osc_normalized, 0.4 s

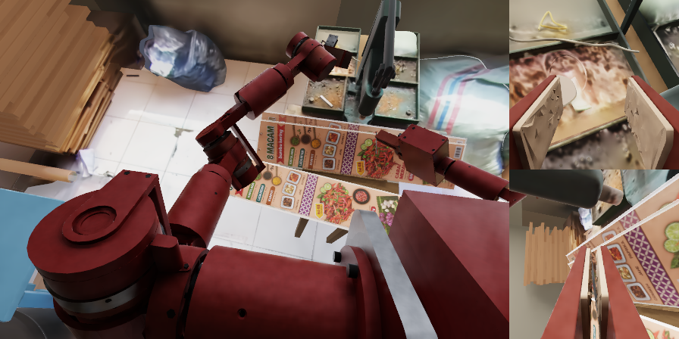R 382 35 809, 63 65 -43, -9 -49 -87, 2. L 689 154 748, 62 -38 -69, -40 -90 15, 36. Camera 27 244 1387, 37 14 -92, 16 -98 -8

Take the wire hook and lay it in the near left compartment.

[0.000, 0.000, 0.000, 0.000, 0.000, 0.000, 1.00, -0.570, -0.007, 0.161, -0.698, 0.246, 0.033, 0.17]
